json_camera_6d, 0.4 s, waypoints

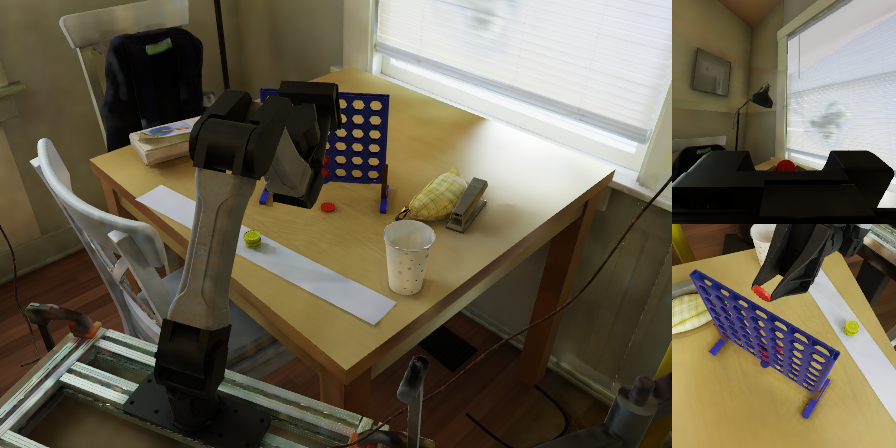R -22 -250 1150, 13 -88 47, 99 7 -13, 28. Camera 726, 0 -81 -59
{"arm": {"position": [-0.022, -0.250, 1.150], "rotation": [-0.084, -0.477, -0.875, 0.988, 0.073, -0.134], "gripper": 0.028}}

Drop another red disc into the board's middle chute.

{"arm": {"position": [-0.026, -0.272, 1.153], "rotation": [-0.067, -0.433, -0.899, 0.992, 0.067, -0.106], "gripper": 0.012}}
